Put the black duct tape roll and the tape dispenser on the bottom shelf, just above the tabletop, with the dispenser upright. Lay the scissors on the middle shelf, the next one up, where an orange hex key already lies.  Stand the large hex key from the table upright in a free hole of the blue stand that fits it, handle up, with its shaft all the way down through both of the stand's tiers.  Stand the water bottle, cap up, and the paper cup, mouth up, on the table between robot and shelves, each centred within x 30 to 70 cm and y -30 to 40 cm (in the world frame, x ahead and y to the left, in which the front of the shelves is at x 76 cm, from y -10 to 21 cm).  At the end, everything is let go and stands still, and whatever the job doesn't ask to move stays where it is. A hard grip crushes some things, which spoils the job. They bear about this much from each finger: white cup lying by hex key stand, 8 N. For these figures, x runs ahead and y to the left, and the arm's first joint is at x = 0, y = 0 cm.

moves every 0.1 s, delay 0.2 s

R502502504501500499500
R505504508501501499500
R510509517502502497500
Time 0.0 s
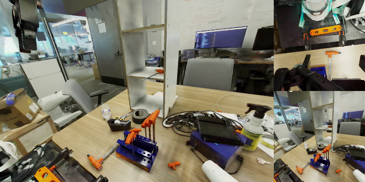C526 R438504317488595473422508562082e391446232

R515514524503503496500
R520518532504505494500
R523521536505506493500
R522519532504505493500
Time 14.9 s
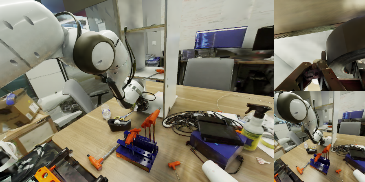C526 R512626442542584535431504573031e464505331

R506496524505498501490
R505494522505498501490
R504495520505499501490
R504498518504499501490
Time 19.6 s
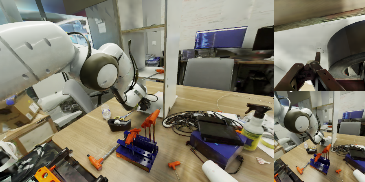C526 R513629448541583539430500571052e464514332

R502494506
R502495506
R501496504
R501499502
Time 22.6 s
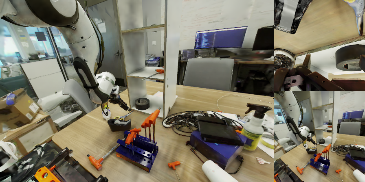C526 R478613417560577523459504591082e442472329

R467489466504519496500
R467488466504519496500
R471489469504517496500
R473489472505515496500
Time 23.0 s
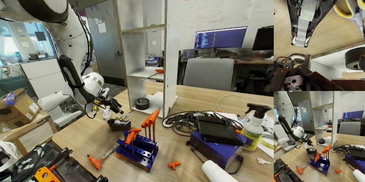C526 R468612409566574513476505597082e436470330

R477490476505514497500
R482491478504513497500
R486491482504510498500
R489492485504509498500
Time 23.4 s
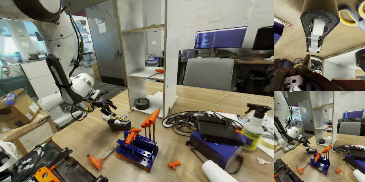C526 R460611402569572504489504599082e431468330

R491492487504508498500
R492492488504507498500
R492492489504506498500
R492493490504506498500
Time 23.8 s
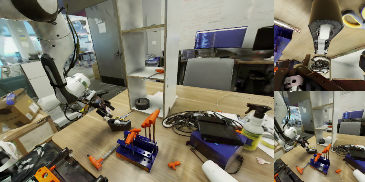C526 R456610399571571500496504600082e429468330

R492493490504506498500
R493493491504505498500
R496493493504504499500
R498493494504503499500
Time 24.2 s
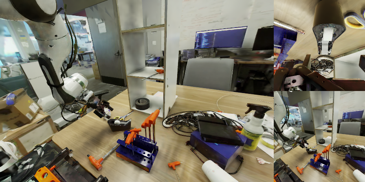C526 R454610397571570497500504600082e428468330

R500493495504503499500
R500493496504503499500
R500493496504503499500
R500493496504502499500
R500494496503502499500
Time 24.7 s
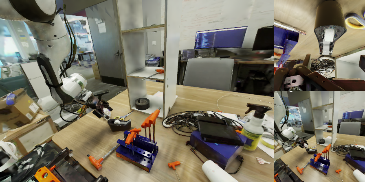C526 R454609397571570497502503600082e427467330

R500495497
R500497499
hold
hold
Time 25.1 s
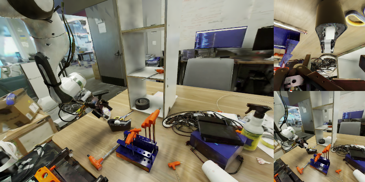C526 R453608396572570498503500600082e427466329

R502502500
R501502501
R500502501
R499502501
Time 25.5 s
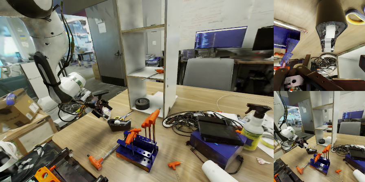C526 R454608396572569497503500600082e426466329

R499502501
R500502501
R500502501
R500502501
R500502501
R500502501
R500502501
R500502501
R500502501
R499502501
R503509500500498500500
R507516499
R516527499500496500500
R524535501501495500500
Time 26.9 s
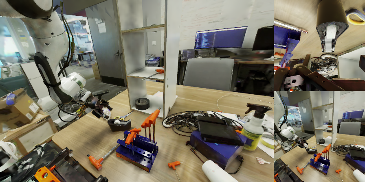C526 R454609395572569497503501600082e427467330

R524535502502496500500
R525534504502497500500
R522529506
R520525508
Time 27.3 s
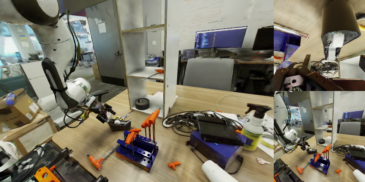C526 R461619393572569498500502600082e429472333

R517521509
R514517509
R512515508
R510512507e503510505
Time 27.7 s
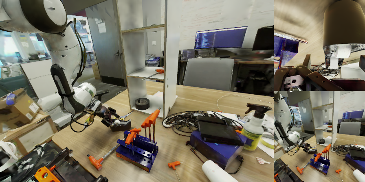C526 R466624393572569498500502600082e431476335

R509511507e502509504
R509510507
R506507507
R505507507
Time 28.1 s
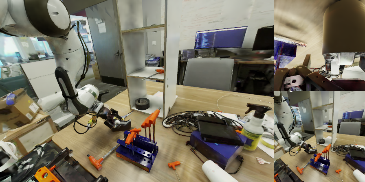C526 R469627393572570498501502600082e432479336

R505507507502498499500
R504506507502498499500
R502505507502498499500
R501503507502498500500
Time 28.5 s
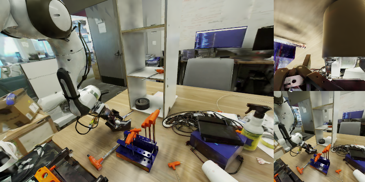C526 R470628393572570498501502600082e432480337

R501502507502498500500
R501501507502498500460
R501501506502498500460
R501502505502498500460
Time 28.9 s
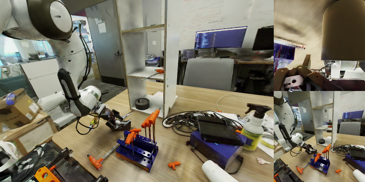C526 R470629394572570498500502600079e432480337

R500502502501499500460
R500502501501499500460
R500502500500500500460
R500502500500500500460
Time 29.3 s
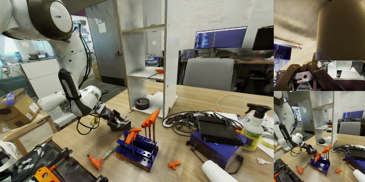C526 R470629395572570500499501600058e432480337

R500502500500500500460
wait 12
R500499500
R500495500
R502488501
R504480502500498500490
R513471506500495501490
R521462510500493501490
R532455515500490501490
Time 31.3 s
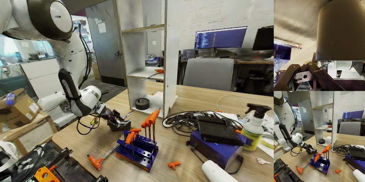C526 R471628397571570503497500600058e433479336

R538452516499487501490
R533456513498488501490
R534463515497487500490
R533470518497486500490
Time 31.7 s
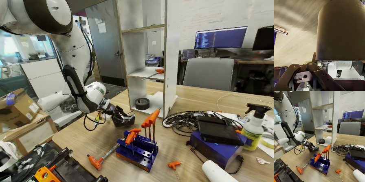C526 R480622402570571510488498599058e436476334

R535474524498485499490
R527478519498489499490
R528480524499489499490
R529483529499488499490
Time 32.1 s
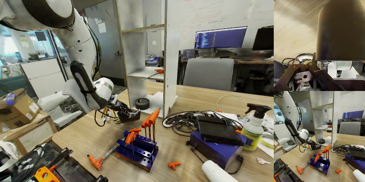C526 R489618407568571517476499597058e440475332

R534486536499486498490
R529488529499490498490
R532491531499491498490
R533493534499491498490
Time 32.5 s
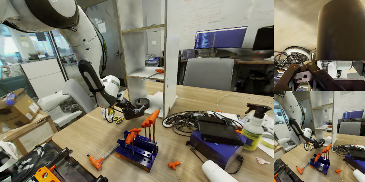C526 R497616414566571524466499594058e443477332

R536493539499490498490
R541494540500491498490
R544495540500492498490
R543495538500492498490
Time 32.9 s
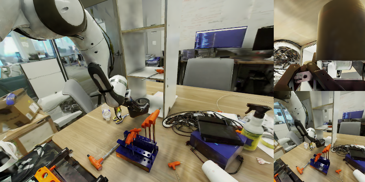C526 R506617423564571529459500591058e448484333

R545496537500494498490
R546496536500496498490
R544496533500497499490
R544498533
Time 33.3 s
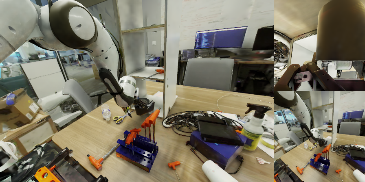C526 R516618430564570532455500589058e453491334

R544499532
R538498529
R535499528
R531498525
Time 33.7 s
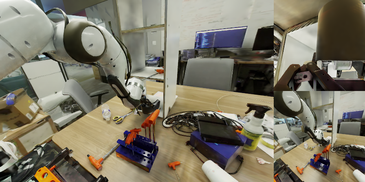C526 R527621436564570532454501589058e458501334

R527497524
R522495520
R520494518
R518493516
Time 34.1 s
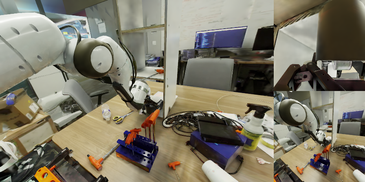C526 R534624439564570532454501589058e461510334

R517493515
R516493514
R514496511
R512498509
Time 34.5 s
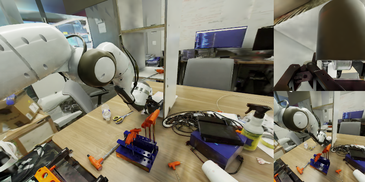C526 R537625442564570533453501588058e462516333

R510500507
R508500505
R507500504
R506500503
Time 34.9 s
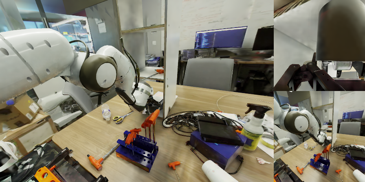C526 R538625444564569534453501588058e463519333

R505501502
R505501501
R505501501
R504501501
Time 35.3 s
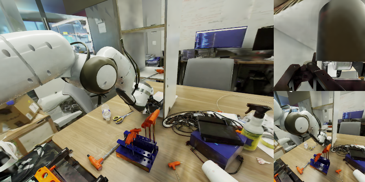C526 R538625444564568534452501588058e463520333

R504501501
R504501501
R504501501
R504501501
R504501500
R504501500
R504501500
R503500500
R503500499
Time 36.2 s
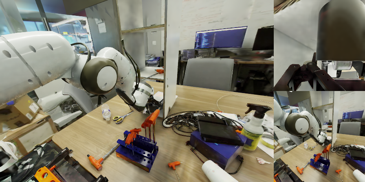C526 R539625445563570534453500588058e463521332

R502500499
R502500499499500499514
R501500498499501499514
R501500498499501499514
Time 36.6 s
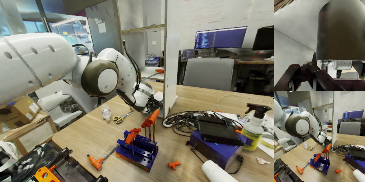C526 R539625445563570534453500588058e463521332

R500499499500500499508
R500496501
R500495502
R499496501
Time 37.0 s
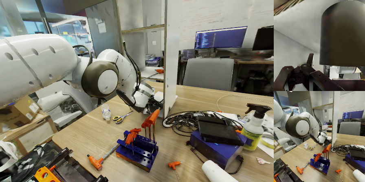C526 R540626444563570533454500589072e463522332

R499496501
R499497501
R499497501
R499497501
R497495500
R496493499
R491489496
R487486492
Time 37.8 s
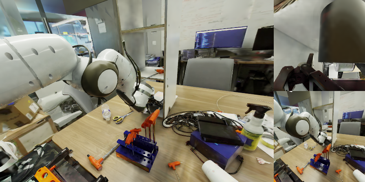C526 R540625445564569534453501588072e463521332

R476484485
R468482479
R459483473
R453483468498501503500
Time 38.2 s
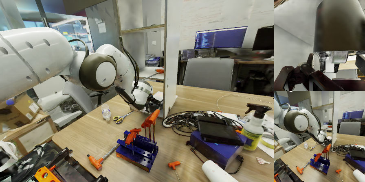C526 R536621445565568535452500588072e461514334

R456486467498502503500
R452487467498501503500
R450489467
R449489466
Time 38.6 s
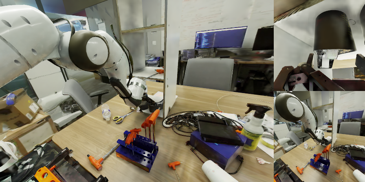C526 R525618440564568535452500588072e457501335

R462491471
R462489472499500500468
R460487474499499500468
R455486474499499500472
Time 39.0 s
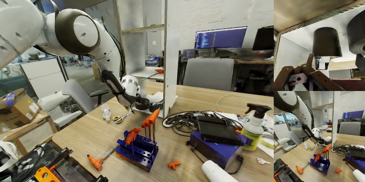C526 R513616435563569535451500587069e452491335

R464487478499500500480
R461485480499499500489
R458483481499498500500
R453482480499497501500
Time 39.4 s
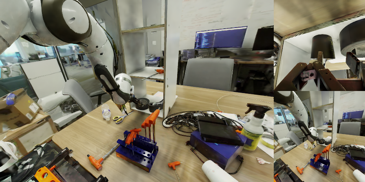C526 R503613431561570536449500586040e447483334

R462484483
R460485483499496500500
R457487483499495500500
R452489482499494501500
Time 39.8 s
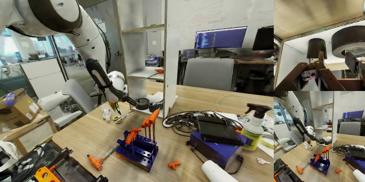C526 R490610428559571538445500584040e442476332

R448493481499493501500
R447495481499492501500
R450498481499492501500
R455501481499491501500
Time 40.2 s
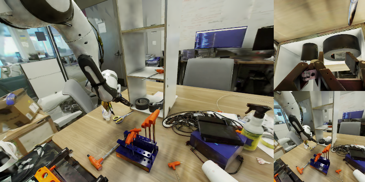C526 R477609424554573542439500579040e438472330

R461504482499492500500
R467504484499493500500
R474503487500495500500
R478502490500496500500e503494495
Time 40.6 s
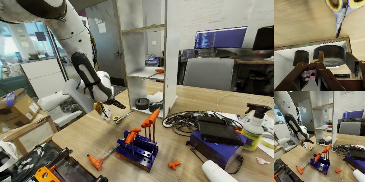C526 R467611420550574545433501574040e436469330

R481502492500496500500e505495495
R483501492500497501500
R486501492500497501500
R488501492
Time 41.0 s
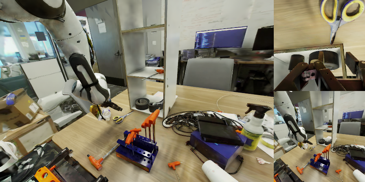C526 R461613419548574547430501571040e435469330

R488501493501497501500
R488502493
R489501494
R492500495e510498495
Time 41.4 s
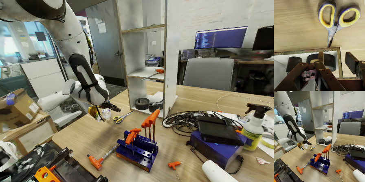C526 R459614418547574548428501569040e436469329

R493499496e510498495
R495499497
R497499497
R496499497
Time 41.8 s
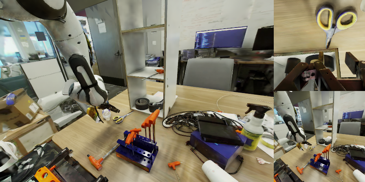C526 R458615417546574548428500569040e437469329

R496499497
R496499497
R498499498
R499498499
